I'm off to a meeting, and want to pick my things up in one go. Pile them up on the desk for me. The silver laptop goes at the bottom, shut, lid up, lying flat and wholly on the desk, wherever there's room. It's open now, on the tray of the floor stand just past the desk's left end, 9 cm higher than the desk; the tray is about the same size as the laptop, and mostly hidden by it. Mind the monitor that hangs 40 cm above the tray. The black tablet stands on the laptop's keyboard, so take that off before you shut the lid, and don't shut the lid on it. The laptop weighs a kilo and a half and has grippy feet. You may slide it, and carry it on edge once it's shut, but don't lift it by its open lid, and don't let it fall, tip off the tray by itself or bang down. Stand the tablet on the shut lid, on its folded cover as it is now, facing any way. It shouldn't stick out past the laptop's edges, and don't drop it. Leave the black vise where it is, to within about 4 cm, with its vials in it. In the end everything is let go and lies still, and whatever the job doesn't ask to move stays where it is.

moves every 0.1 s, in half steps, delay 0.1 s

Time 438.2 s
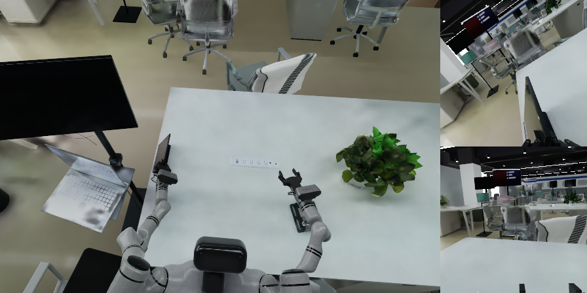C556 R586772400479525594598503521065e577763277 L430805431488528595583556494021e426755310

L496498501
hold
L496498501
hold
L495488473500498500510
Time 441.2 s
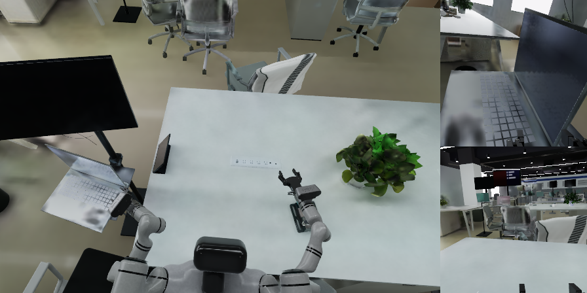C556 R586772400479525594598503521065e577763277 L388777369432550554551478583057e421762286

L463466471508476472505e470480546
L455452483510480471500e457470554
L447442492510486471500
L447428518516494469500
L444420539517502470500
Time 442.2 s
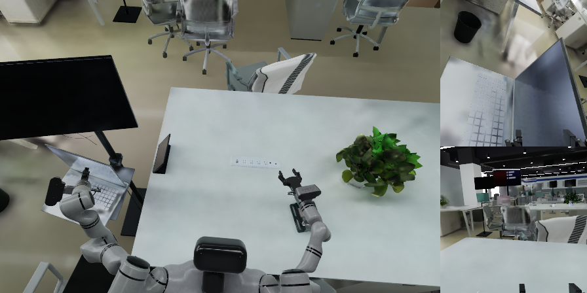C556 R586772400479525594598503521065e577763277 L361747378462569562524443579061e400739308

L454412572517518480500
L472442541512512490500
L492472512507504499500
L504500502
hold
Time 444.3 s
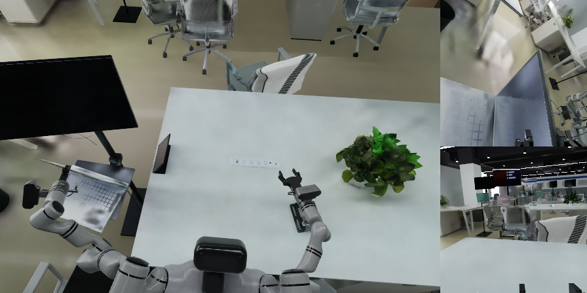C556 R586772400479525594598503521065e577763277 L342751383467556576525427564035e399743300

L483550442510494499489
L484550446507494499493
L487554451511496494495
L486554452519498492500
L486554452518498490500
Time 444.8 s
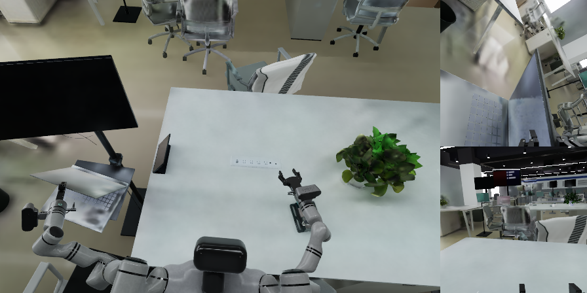C556 R586772400479525594598503521065e577763277 L337761371465547581523420556023e405753289

L490558456517498489495
L488560461521500491500
L489558462518500490500
L493556470518498490500
L494550477519498492500
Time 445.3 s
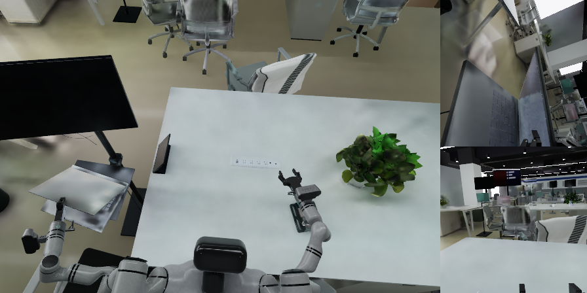C556 R586772400479525594598503521065e577763277 L334774361468534588517410541018e410758280

L495550478515498490500
L494536484512500493500
L498518491505500496500
L498512494507500496494
L498518494510500497494
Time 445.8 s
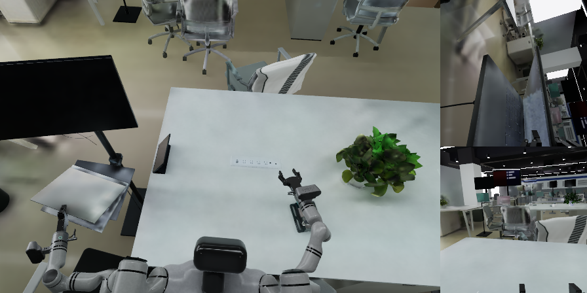C556 R586772400479525594598503521065e577763277 L333783357469526592512406531017e411758278

L498520494509500495500
L497512497509500498500
L497512497509500498500
L499512496507500496500
L498512494507500496500
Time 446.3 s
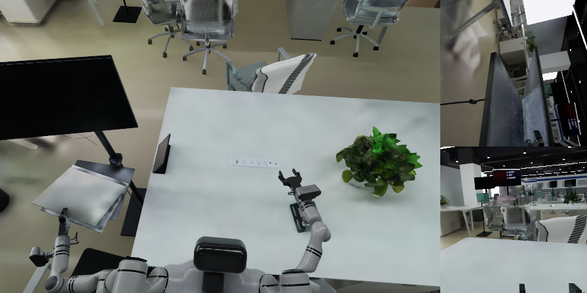C556 R586772400479525594598503521065e577763277 L332788356470519593510403523013e408757278

L497510497506502498500
L497504497
L497496500
hold
hold
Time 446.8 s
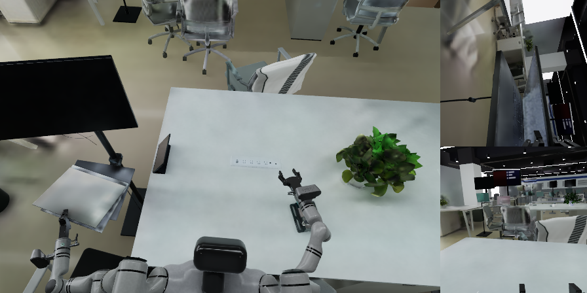C556 R586772400479525594598503521065e577763277 L332790355471516594508402520012e404754278

hold
L500498500500500500487
L500498500500500500487
L501502502502500499495
L501502502502500499495
L501498502500500500495
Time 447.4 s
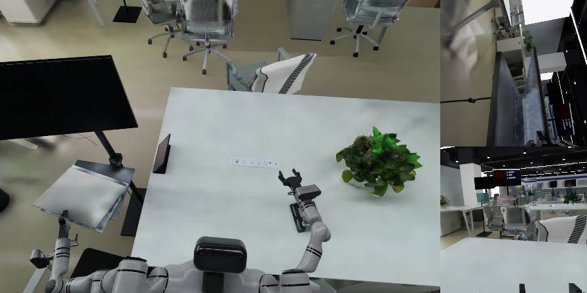C556 R586772400479525594598503521065e577763277 L332789355470516594508402520006e404754278

L502498493
L503498485
L508500478
L511498475502498499495
L519498479
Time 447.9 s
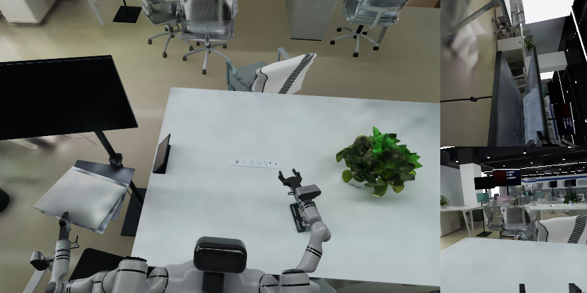C556 R586772400479525594598503521065e577763277 L333790352471517594508402520005e406756276

L527500483502496499495
L535500489
L542500494500498497495
L546500499500498497495
L548502502502498499495
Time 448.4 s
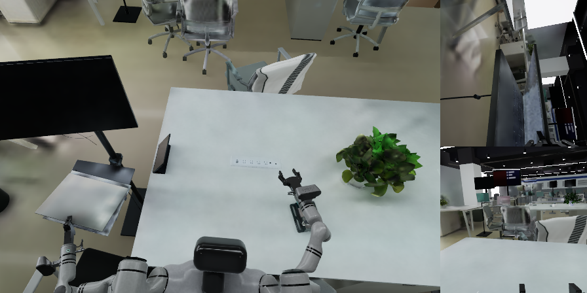C556 R586772400479525594598503521065e577763277 L339790348467518593507402521006e417762275

L547502503
L541502505502500496495
L536500506
L525500508
L522500508
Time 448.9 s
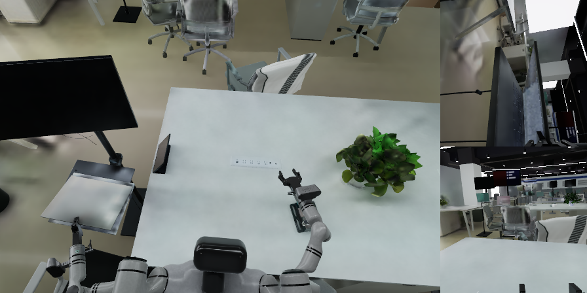C556 R586772400479525594598503521065e577763277 L347790347464518592505402521006e428765275

L525500508
L526500507502502496495
L526500507
L526500507
L522500508e514502514
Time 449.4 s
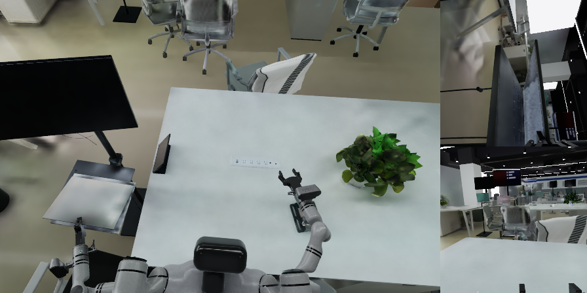C556 R586772400479525594598503521065e577763277 L350790347464519591504402521006e431766276

L516500507e507502515
L513500510
L512500508
L512500508
L512500508
L512500508
L512500508
L512500508
L510500509
L509500508
L509500508
L509500508
L509500508
L505512503509510498514
L502524496517516496506
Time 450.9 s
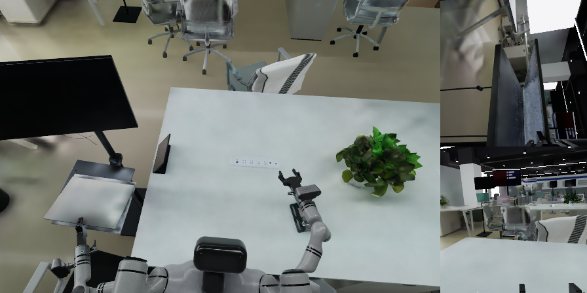C556 R586772400479525594598503521065e577763277 L352790347466517592504402519007e431765277

L488538486512508498505
L474546475503498500500
L477534454500498500511
L474512431497496500511
L473506436493494501520
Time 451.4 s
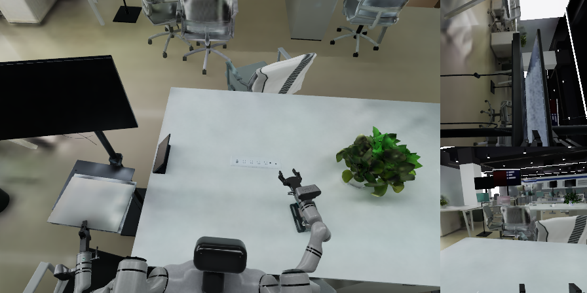C556 R586772400479525594598503521065e577763277 L353798343473509596503401510019e418762272

L483506457494498502514
L487506472494498502521
L485506476493498501515
L491510489493498501521
L493510498491498502514
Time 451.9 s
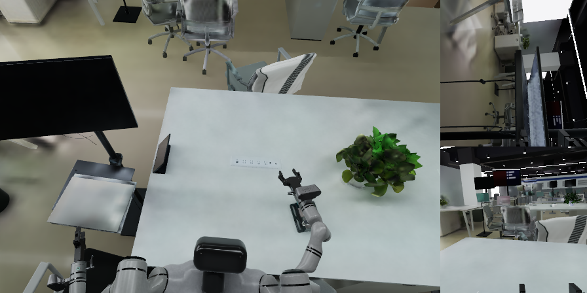C556 R586772400479525594598503521065e577763277 L350798335473512595504401513051e416760268

L497520518490498501509
L503534534490498501500
L503534541490498501495
L501532538493498501494
L501526536496498501483
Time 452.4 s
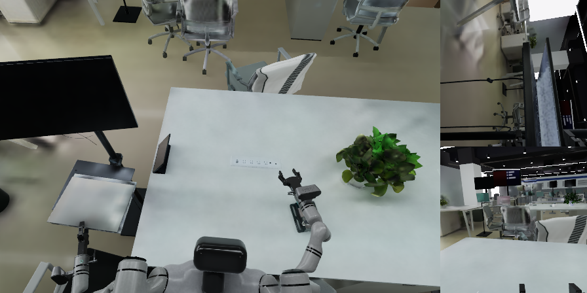C556 R586772400479525594598503521065e577763277 L351803343472517594505402519059e419762272

L500524534497498500486
L498510520496498501480
L495494507497498500487
L499462508498500501485
L502436509498500501491
